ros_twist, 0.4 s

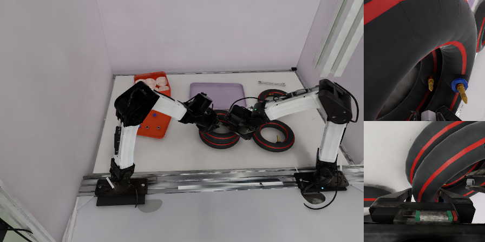R 236 -98 71, 59 5 -81, 42 84 35, 43. L 262 -15 86, 31 -69 -65, 32 -57 76, 11. Camera -560 187 939, 71 -3 -71, -4 -100 0

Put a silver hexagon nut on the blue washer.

right_twist: {linear: {x: -0.001, y: 0.000, z: 0.000}, angular: {x: 0.00, y: 0.00, z: 0.00}}
right_gripper: {position: 0.032}
left_twist: {linear: {x: 0.003, y: -0.006, z: 0.010}, angular: {x: -0.03, y: -0.02, z: 0.00}}
left_gripper: {position: 0.000}
